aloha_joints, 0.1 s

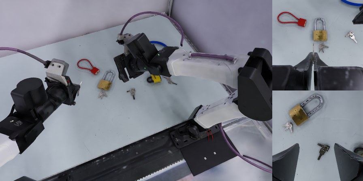R joints 30 75 48 -15 3 15, 307 -128 126, 67 32 -67, 29 -94 -15, 65. L joints -39 65 37 7 1 0, 282 74 179, 72 -60 -35, -64 -77 2, 1. Camera -111 -10 700, 48 -18 -86, -37 -93 -1
[-0.684, 1.126, 0.640, 0.120, 0.011, -0.007, 0.02, 0.527, 1.313, 0.836, -0.269, 0.055, 0.270, 0.75]

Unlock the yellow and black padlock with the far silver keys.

[-0.684, 1.124, 0.634, 0.113, 0.006, 0.004, 0.00, 0.482, 1.395, 0.948, -0.471, 0.032, -0.004, 0.76]
